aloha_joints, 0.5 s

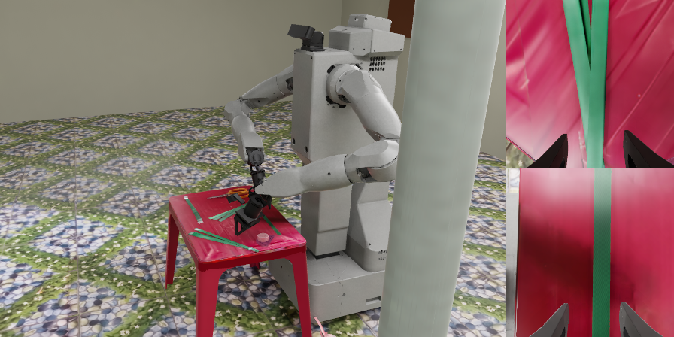R joints -51 -43 96 118 -41 -50 12, 306 38 46, -6 46 -89, 100 -2 -8, 35. L joints 42 68 -77 -112 49 40 7, 482 229 63, 32 -33 -89, -82 -56 -9, 38. Camera 979 1692 870, -33 -88 -34, -94 35 0
[0.738, 1.195, -1.338, -1.952, 0.850, 0.698, 0.125, 0.42, -0.895, -0.748, 1.684, 2.064, -0.721, -0.864, 0.212, 0.39]

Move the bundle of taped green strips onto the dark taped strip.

[0.756, 1.225, -1.393, -1.951, 0.880, 0.652, 0.090, 0.43, -0.895, -0.748, 1.684, 2.064, -0.721, -0.864, 0.212, 0.38]
